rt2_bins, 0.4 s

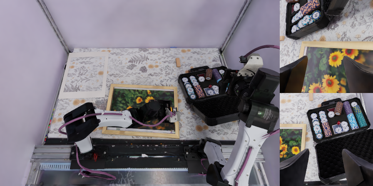R 208 -335 376, 88 -4 -47, -5 -100 -2, 61. L 208 -135 130, 36 -86 -37, -82 -10 -56, 65. Camera -176 8 954, 50 2 -86, 1 -100 -2

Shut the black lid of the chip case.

0 128 128 128 128 128 128 81 111 99 125 116 103 107 66
